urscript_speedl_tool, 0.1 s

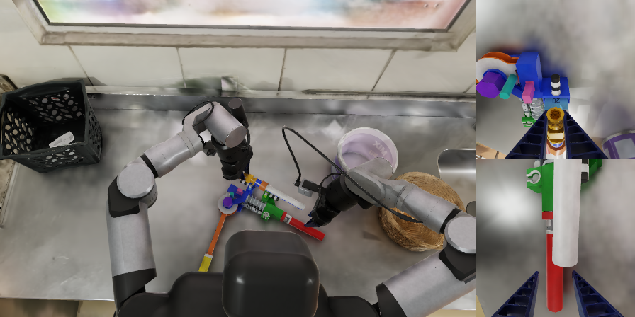R 235 1114 281, -43 89 -15, 43 34 84, 42. L 37 1080 412, 20 97 -11, 49 0 87, 20. Camera 1181, 1 92 40, 100 -1 0

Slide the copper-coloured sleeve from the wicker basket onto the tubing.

speedl(in_tool([0.000, 0.000, 0.000, 0.00, 0.00, 0.00]), a=5) # right
rq_move(153) # right
speedl(in_tool([0.018, 0.007, 0.032, 0.04, -0.03, -0.07]), a=5) # left
rq_move(255) # left
